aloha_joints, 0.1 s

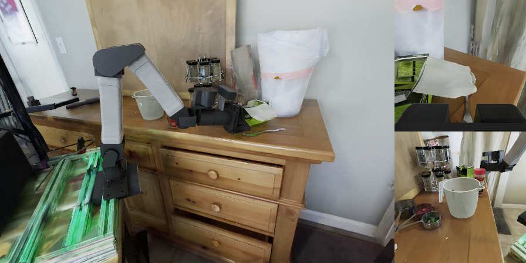R joints -7 103 41 50 -4 0, 477 -49 27, 98 -5 -19, -6 -100 -1, 5. Camera 119 -593 355, 26 85 -46, 94 -33 -8
[-0.126, 1.795, 0.724, 0.879, -0.070, -0.002, 0.07]

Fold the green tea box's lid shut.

[-0.125, 1.796, 0.731, 0.888, -0.074, -0.007, 0.06]
